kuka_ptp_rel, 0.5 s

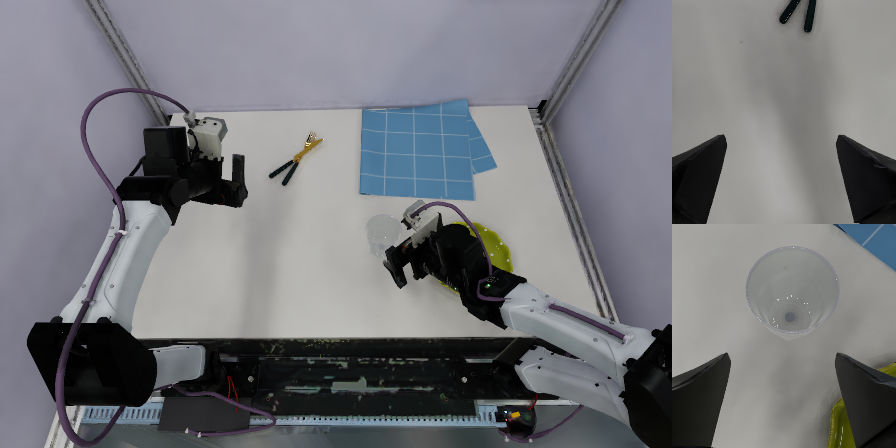R joints 38 62 24 9 0 0, 253 -102 103, 69 55 -47, 63 -78 0, 89. L joints 0 75 67 -36 10 9, 354 278 205, 71 -19 -68, -24 -97 1, 89. Camera -113 14 860, 50 3 -87, 1 -100 -3

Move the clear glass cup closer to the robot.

R: PTP_REL {A1 -0.18, A2 18.27, A3 10.09, A4 -1.34, A5 -0.42, A6 0.00}
